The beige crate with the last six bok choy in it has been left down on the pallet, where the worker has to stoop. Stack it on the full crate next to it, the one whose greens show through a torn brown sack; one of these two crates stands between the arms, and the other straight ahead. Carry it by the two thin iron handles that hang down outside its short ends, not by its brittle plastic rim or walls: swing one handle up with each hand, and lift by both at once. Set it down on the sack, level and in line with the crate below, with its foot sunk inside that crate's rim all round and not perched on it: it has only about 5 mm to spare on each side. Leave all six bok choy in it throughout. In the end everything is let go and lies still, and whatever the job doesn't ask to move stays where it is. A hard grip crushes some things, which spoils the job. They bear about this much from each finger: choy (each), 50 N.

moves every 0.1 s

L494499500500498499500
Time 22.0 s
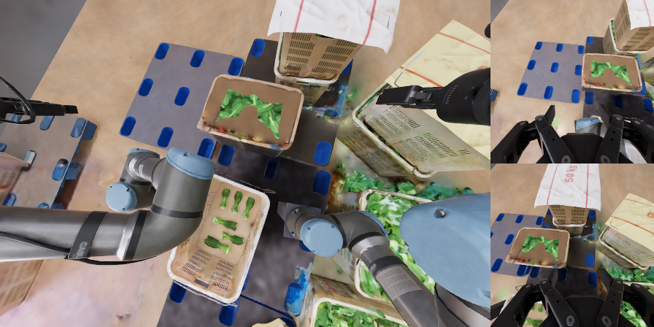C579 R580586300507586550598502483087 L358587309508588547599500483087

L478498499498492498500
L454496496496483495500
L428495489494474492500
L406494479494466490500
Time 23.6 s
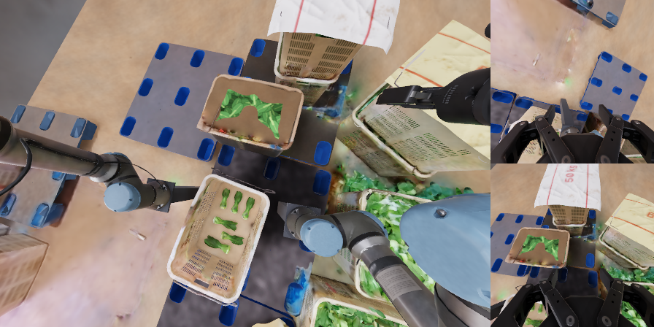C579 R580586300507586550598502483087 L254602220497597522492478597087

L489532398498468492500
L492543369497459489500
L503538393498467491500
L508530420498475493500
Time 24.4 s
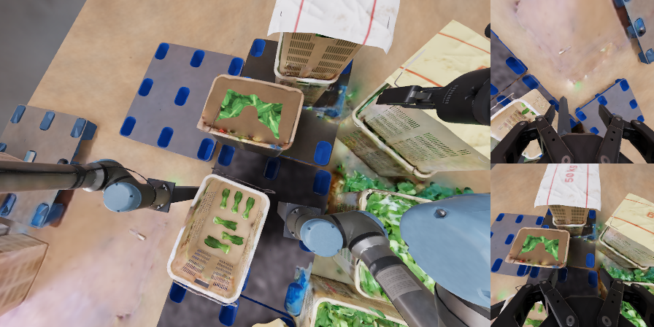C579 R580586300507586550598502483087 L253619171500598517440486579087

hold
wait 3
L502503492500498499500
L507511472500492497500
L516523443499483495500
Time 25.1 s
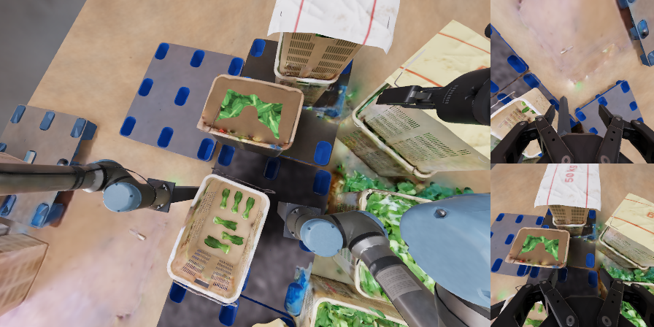C579 R580586300507586550598502483087 L254622165501598517435488575087

L528537414499473493500
L544550391498465490500
L565563375499458488500
L548544417499472492500
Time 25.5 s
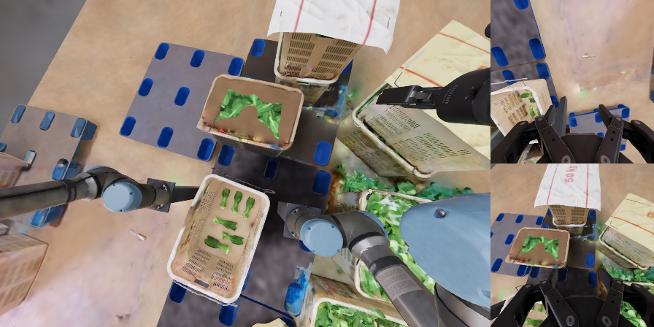C579 R580586300507586550598502483087 L271640127506598517409499541087

L565552415499469491500
L588565406499463489500
L581558417499467490500
L593563427500466490500
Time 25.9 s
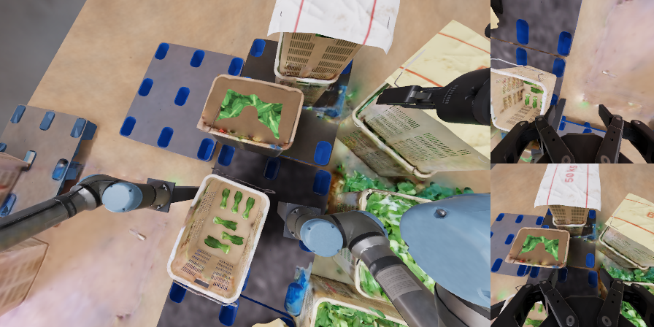C579 R580586300507586550598502483087 L297660097511598519401510502087

L616576430500461488500
L604568439500465490500
L610569455500467489500
L625577464500464488500
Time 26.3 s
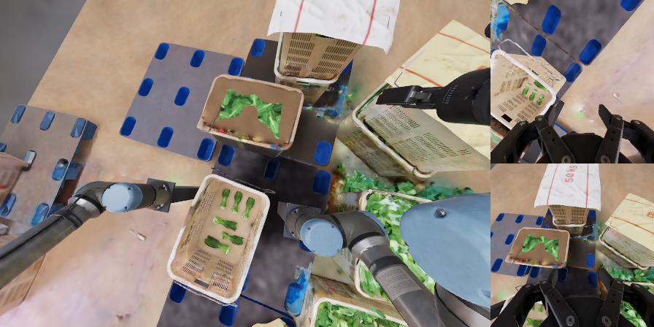C579 R580586300507586550598502483087 L328680079514596523408521467087

L612568470501468489500
L605565486501470491500
L609568497501470490500
L596560499501473491500
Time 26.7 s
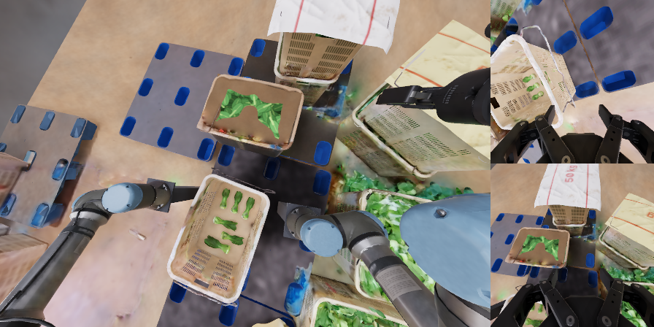C579 R580586300507586550598502483087 L379712070516593532439535429087

L581552508501478492500
L574548512501479493500
L585556517501476492500
L552534513501485495500
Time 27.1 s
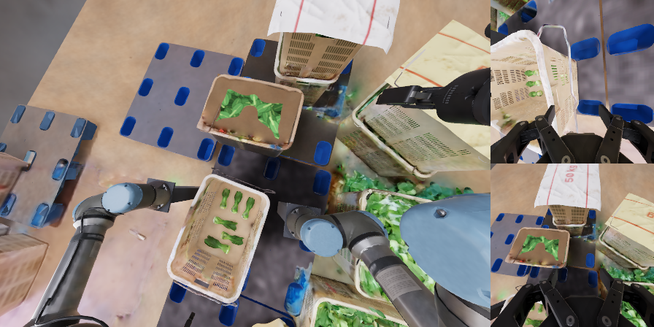C579 R580586300507586550598502483087 L405729074515592537463540416087

L522515507501494498500
L505504502
hold
hold
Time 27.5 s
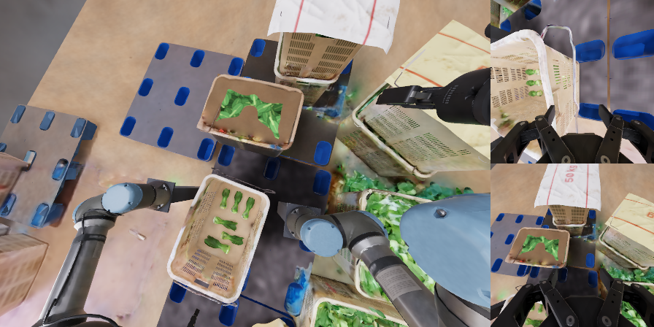C579 R580586300507586550598502483087 L409731075515591538466541415087

hold
R497503503499499500500
R488511513498496500500
R474523527495491501500
R458538541492485501500
R444552549490481501500
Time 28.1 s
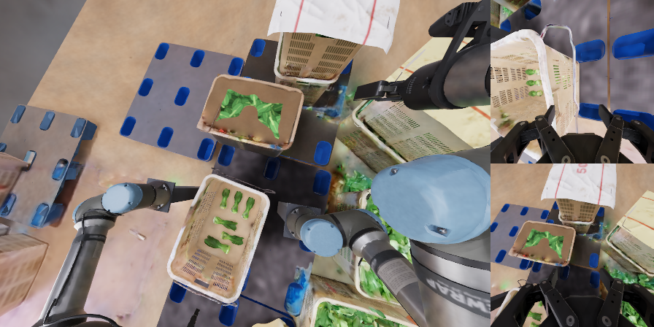C579 R570595310500590544600503495087 L409731075515591538466541415087

R430566552488477501500
R419580549487474502500
R409593543485471503500
R402605531484470503500
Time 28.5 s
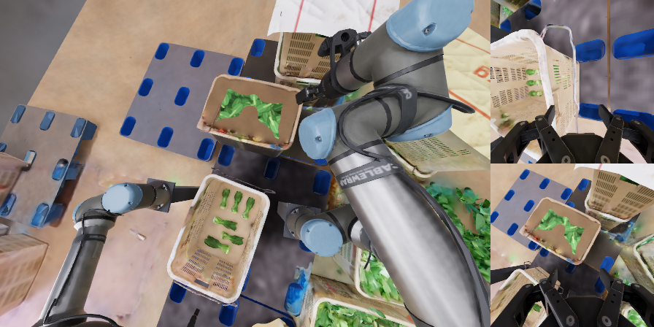C579 R540624328485595526596507527087 L409731075515591538466541415087

R397614517483469504500
R434576505489480502500
R435580494489480503500
R431591482488477503500
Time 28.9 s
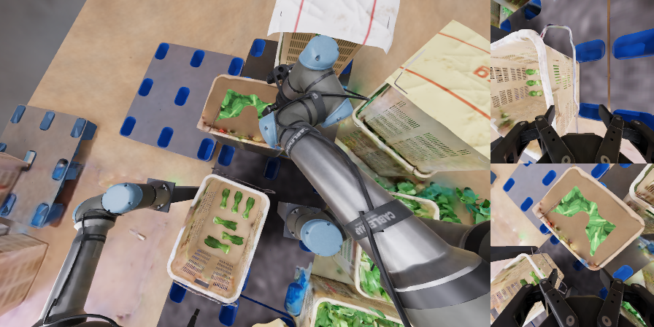C579 R512656329477597505584517552087 L409731075515591538466541415087

R439582482489480503500
R446580472489480503500
R446587460488479504500
R433618438483472505500
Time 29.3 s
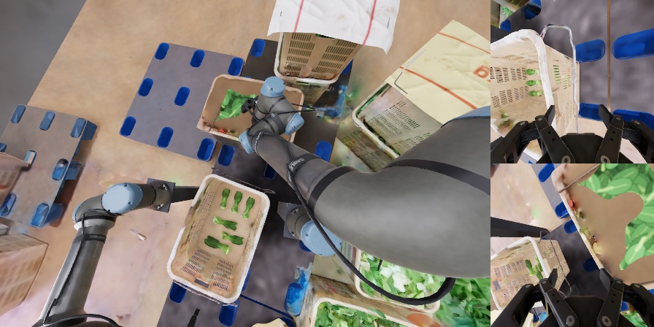C579 R489690318474595483565531570087 L409731075515591538466541415087

R447607431484475505500
R461596428485477504500
R473583430487480504500
R483569436488484504500
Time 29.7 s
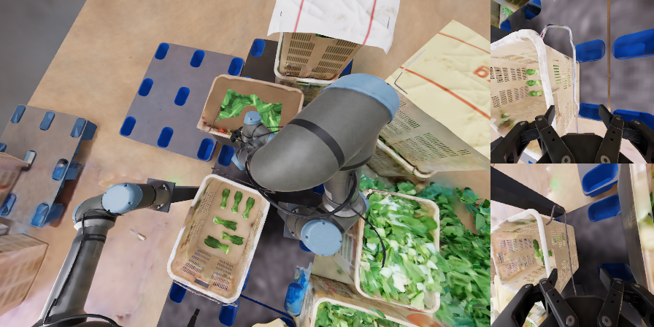C579 R475724293477588459542547578087 L409731075515591538466541415087

R491554445490487503500
R496539458493491502500
R499523474496494501500
R500510488
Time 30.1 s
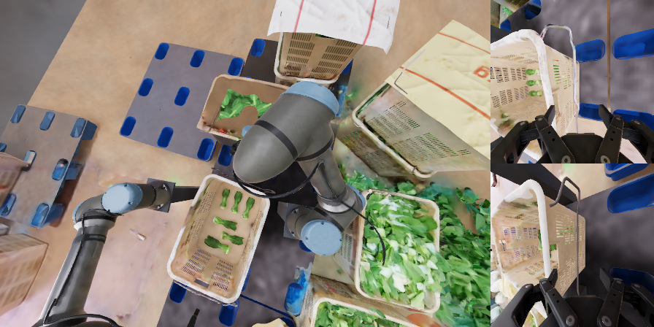C579 R473737279480584449532554578087 L409731075515591538466541415087

R500503496
hold
hold
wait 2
R499506499499500501460 L501503501501500499460
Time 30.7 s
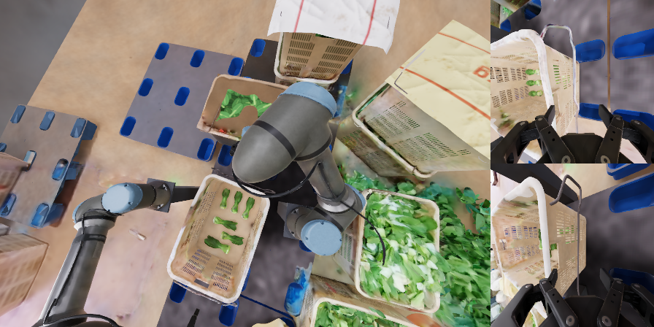C579 R473738278480584449531555577087 L409731076515591538466541415087

R498512498497500501460 L502506501502500499460
R498516497496500502460 L503508502502500499460
R498516497496500501463 L502508501502500499461
R498516497496500502479 L502508502502500499477
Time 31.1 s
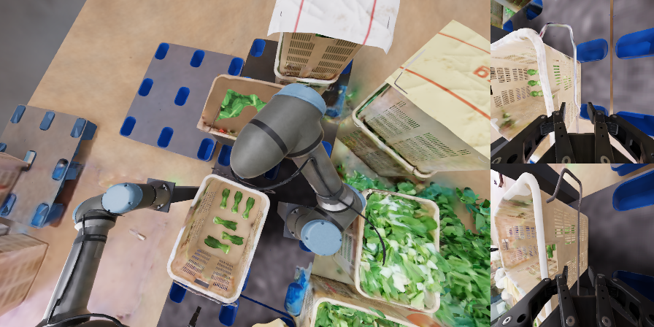C579 R473743277479581445530559575040 L410734077516590541467544416041

R497516498496500502485 L502508501502500499485
R498516498496500502500 L501507501502500499500
R499512499 L501506501
R499511497498500501500 L500506501502500499500
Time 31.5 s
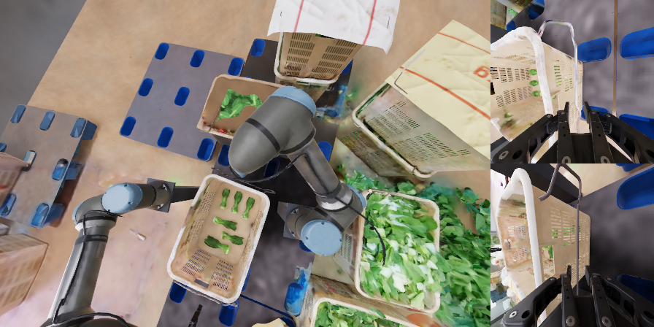C579 R472748276477578442529562572032 L411737077516589543467546417033

R498512495497500501500 L500506501
R497515493496500501500 L500508502502500499500
R497515494496500501500 L500508502502500499500
R498514493497500502500 L500508503503500498500
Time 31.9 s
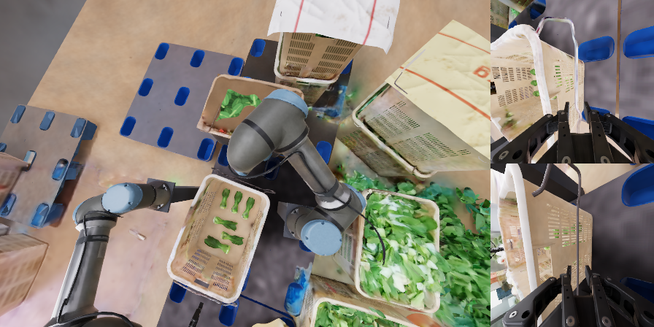C579 R471753274476575438528566569032 L411740079517587546468549419033

R497514493497500502500 L500507502
R497515493496500502500 L499508502502501499500
R497514494496500501500 L498508501502501499500
R497513493497500501500 L499508501
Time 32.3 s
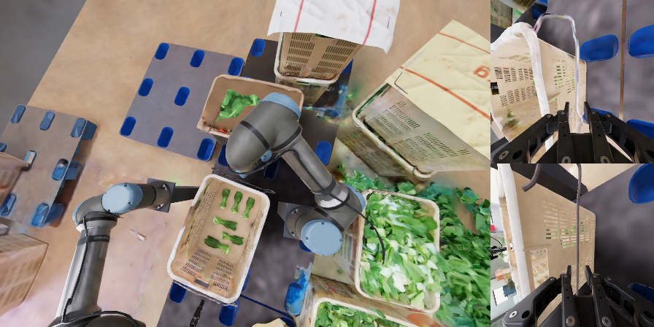C579 R470758271474572435527570566032 L412743080519586548469552420033

R497512491 L499506501502500499500
R496512490498500501500 L499507502
R496512489 L499507503502500499500
R496512490497500501500 L500507503
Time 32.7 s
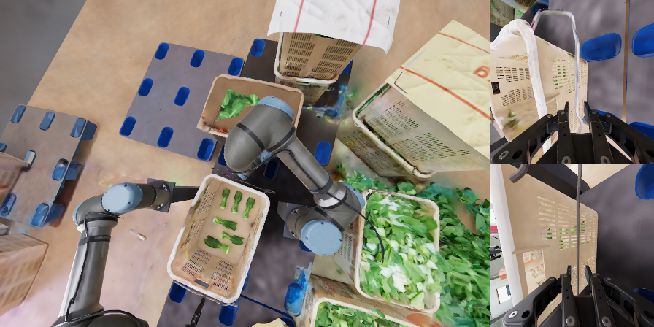C579 R469763268474570433526572565032 L412746081519584550469554421033

R496511490 L500507503502501499500
R496510491498500501500 L500506502
R497509492498500501500 L500506502502501499500
R497509493 L499505501
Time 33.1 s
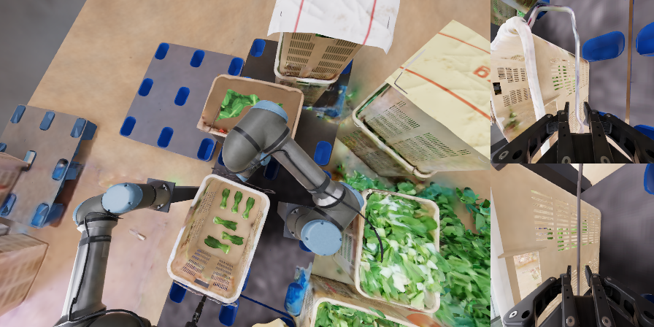C579 R467766264473568432526573563032 L413748083520583552469556423033

R497507494499500501490 L500506502501500499490
R497506494499500500490 L499506503501500500490
R498506494499500500491 L500507504501500500490
R498506495 L500506503
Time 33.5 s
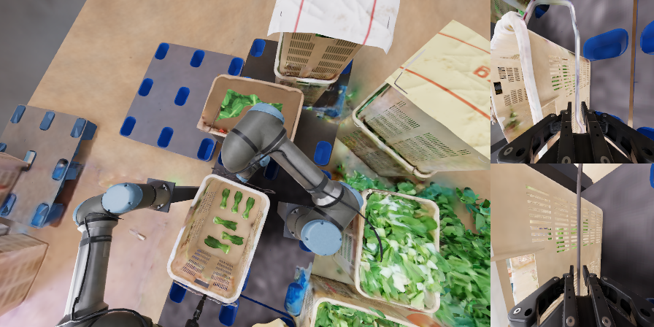C579 R467769262473567431526574562022 L413750084520582553469557424023

R498505495 L502505502
R498504496 L502505503
R498503496 L502505503
R499503496 L501504503
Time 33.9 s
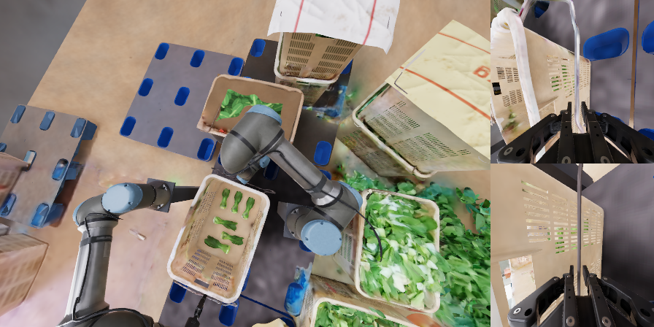C579 R466770261473567431525574562022 L413752085520582553469557423023

R498503497499500501500 L502504502501500499500
R499503497 L502503502
R499503498 L502502501
R500502498 L500502501
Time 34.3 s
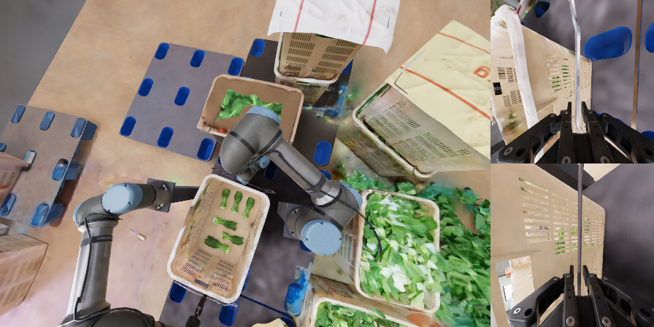C579 R466771260472566430525575561022 L414753086521582554470558424023

R500502498
R499501498 L501501500
R499502498 L501502501
R499502498 L501502502
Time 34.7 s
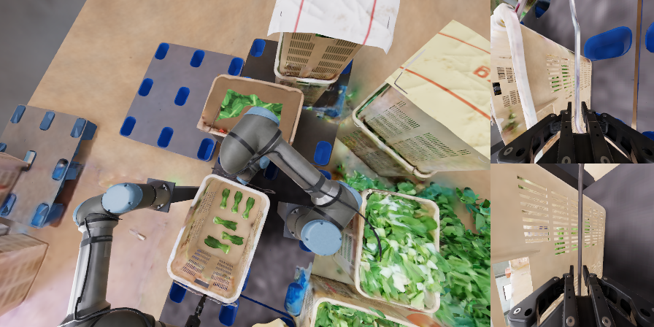C579 R465772259472566430525575561022 L414754086521582554470558424023

R499502498 L501503502
R499502499 L501502501
R499502499 L502501500
R499502499500500500493 L502501501500500500493
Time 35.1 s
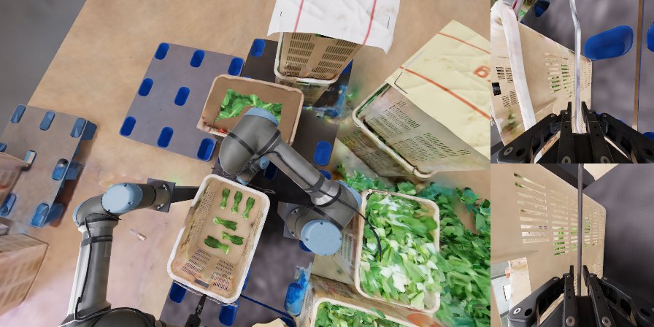C579 R465772258472566430525575561022 L414755087521582554470558424023

R499501498500500500493 L502502501500500500493
R499501499500500500493 L501502501500500500493
hold
hold
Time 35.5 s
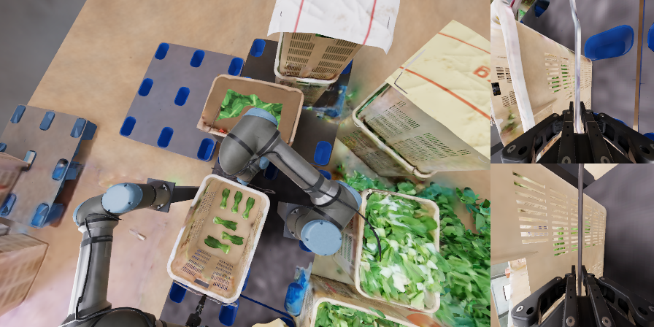C579 R465773258472566430525575561015 L414755087521582554470558424016

R500500500500500500495 L501499499500500500495
R500500500500500500495 L501499499500500500495
R500500501500500500493 L500499499500500500493
R501500501
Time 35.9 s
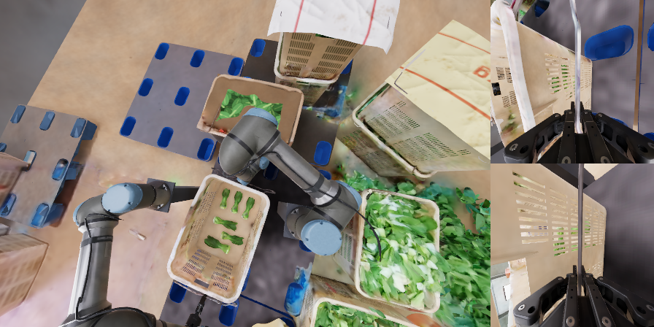C579 R465773258472566430525575561009 L414755087521582554470558424010

R501499501500500500495 L500499499500500500495
hold
hold
hold
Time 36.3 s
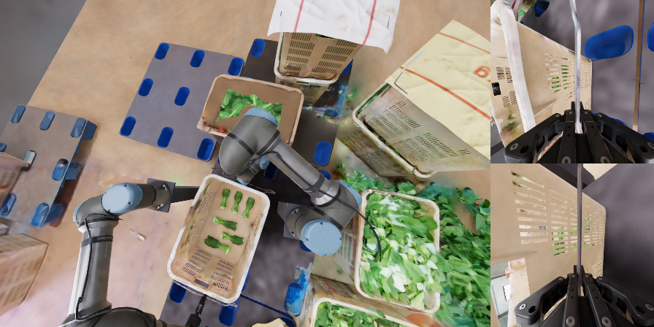C579 R465773258472566430525575561008 L414755087521582554470558424010

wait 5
R500499504503500499493 L500499500499500500490
R502499508505500498493
R504499512509500496493 L499498499
R505498514511500496493 L499496498498500501491
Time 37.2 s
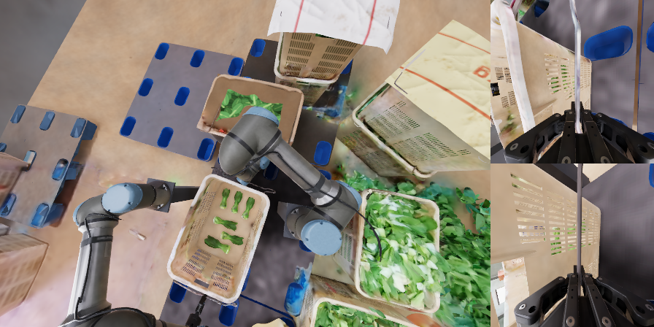C579 R466772261474572435527570566008 L414755087521582553470557424010

R505498514511500496493 L499496497497500501491
R505497514511500496493 L499494497495500502491
R505496514511500495493 L500494496495500502491
R506495515512500495493 L499492495494500502491
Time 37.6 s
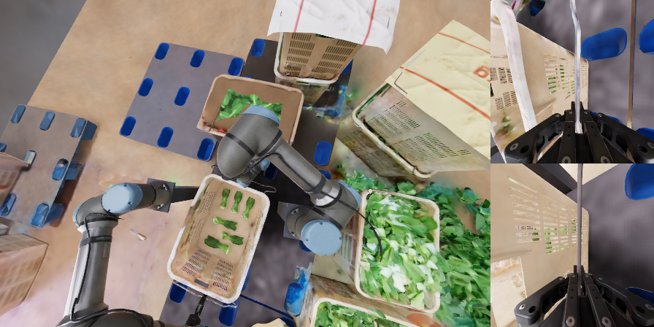C579 R468771267479582446531558575008 L413754086519585549468552421010

R506494514512500495493 L499492496493500502491
R506494514512500495493 L499490495492499503491
R505493514512500495493 L499490495492499504491
R505492514512500495493 L499489496492500504491
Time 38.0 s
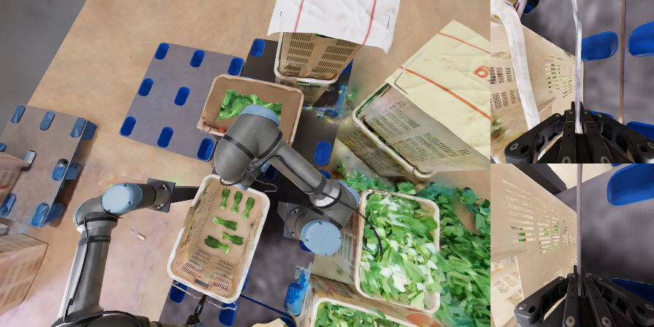C579 R470769271483589458534546582008 L413752085516589542467545417010

R505491513512500496493 L499489496491500503491
R505491512512500495493 L499488496490500503491
R504490512512500495493 L500489497490500504491
R504490512512500495493 L500488498490500504491
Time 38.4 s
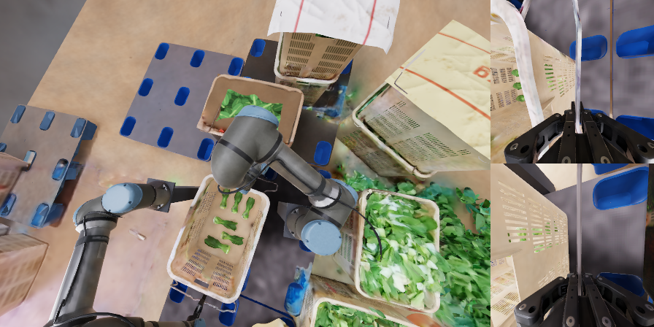C579 R472765276489595472536530588008 L412748084512594531465533412010

R504489511512500496493 L500488498490500504491
R504489510512500496492 L500488499491500503491
R504487509512500495492 L501488499491500504491
R503487509512499495492 L501489500491500504491
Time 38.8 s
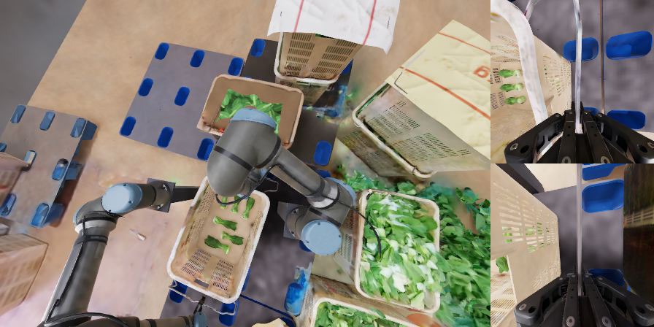C579 R474761280494599487537515592008 L412745083508598520464521409010

R503487509512499495492 L501489500491499504491
R503487508512500495492 L501490501492500503491
R503486507512500495492 L501490501492500503491
R502486506512500495492 L501491501493500502490
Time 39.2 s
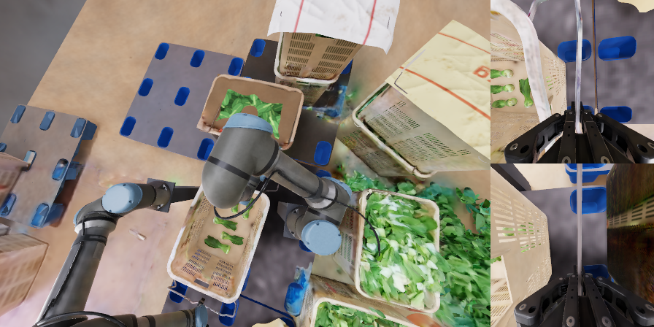C579 R475755284502600504538496593008 L412741083503600508463508407010

R501485505512500496492 L501492502494499502490
R501485505511500496492 L501493502494500502490
R501485504511500496492 L501494502495500502490
R501485503512500495492 L501495502496500502490
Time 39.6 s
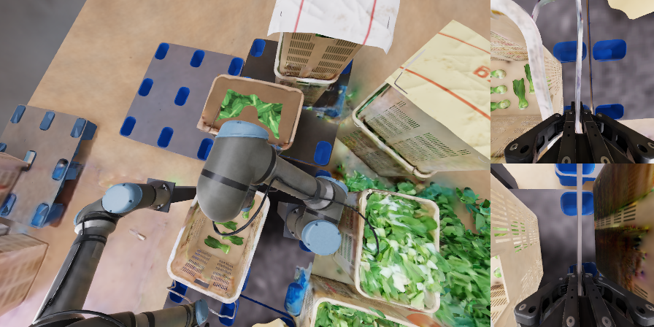C579 R476750286507598518537480591008 L412739083500600500463501407010

R501485503512500495492 L501496501
R500484502512500495492 L501497501
R500484501512500495492
R500484501512500495492 L501499501499500500490
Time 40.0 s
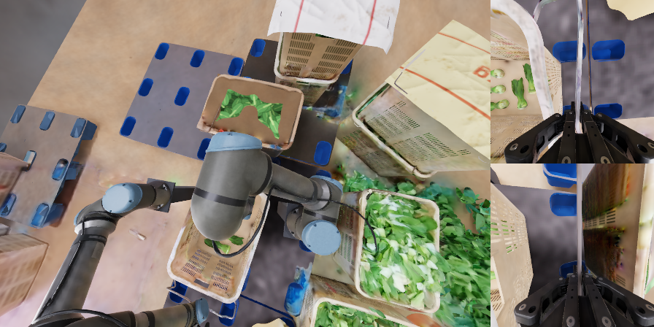C579 R476743287514593533535464586008 L413739084500600499463499407010

R499485500512500496492
R499485499512499496492
R498484499512500496492 L500499500
R498486498510500496492
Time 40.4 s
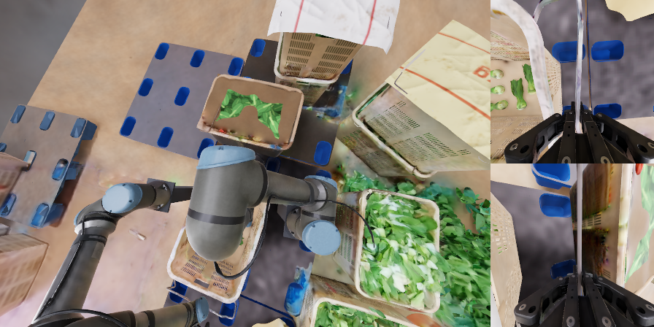C579 R476738287519586547533450580009 L413739084500600498463498407010

R498489498508500496492
R498493498506499498492
R498495498504500498492
R498496499503500499492 L500497501499500501490
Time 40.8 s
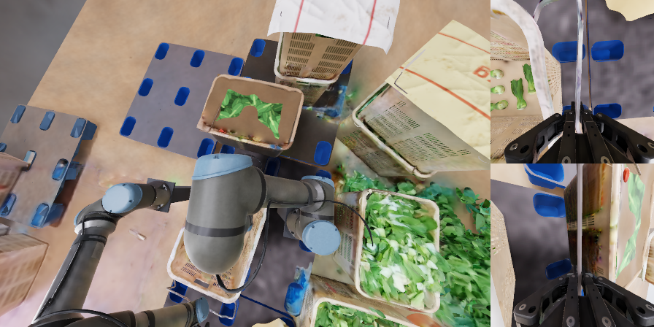C579 R476735287521582553531443576009 L413739084499600498463498407010

R499495499 L501496501
R498496499 L501494501
R499496499 L501494500
R499495500 L501493500
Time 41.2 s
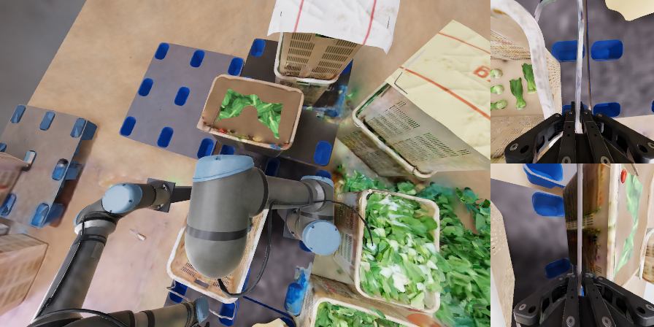C579 R476733287522582553530442576009 L412738084498600498463497407010

R498494500 L501492500
R498493500 L501490500
R498492500 L501489500
R498489500 L502486500
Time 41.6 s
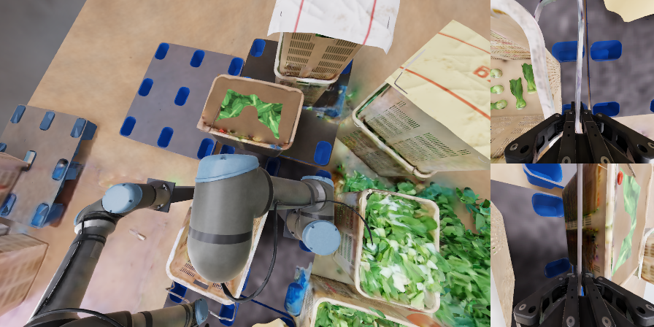C579 R476731287522582553530442576009 L412735084498600498463497407010

R498486500 L502484500
R498484500 L501481500
R498483500 L501480500
R498483500 L502480500
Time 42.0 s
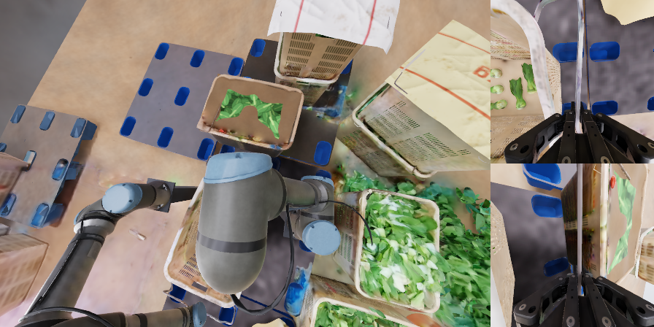C579 R476725287522582553530442576009 L412730084498600498463497407010

R498484500 L502481500
R498490500 L501487500
R498496500 L501492500
L501497500
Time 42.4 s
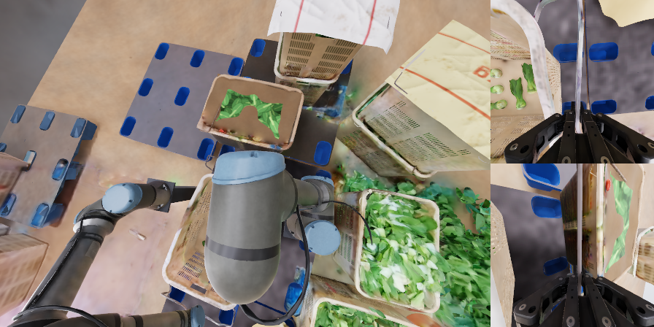C579 R476722287522582553531442576009 L412726084498600498463497407010

L502497500
L502497500
L501497500
L501497500
L501497500
L502497500
L502497500
L501497500
L501497500
L502497500
R500495503 L502492503
R502490506 L503487506
R503486508 L504483509
R504485508501500500492 L506483508
R504486508 L505483508
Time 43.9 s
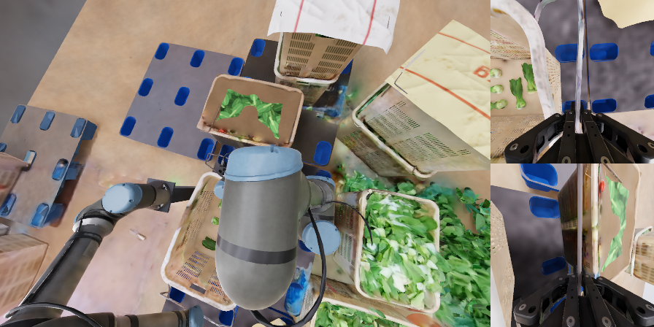C579 R478717289522582554531442576009 L413722087498600498463497407010

R504486509 L505483509
R503486509 L505483509
R503486509 L505483509
R503486508 L505483508499501500490
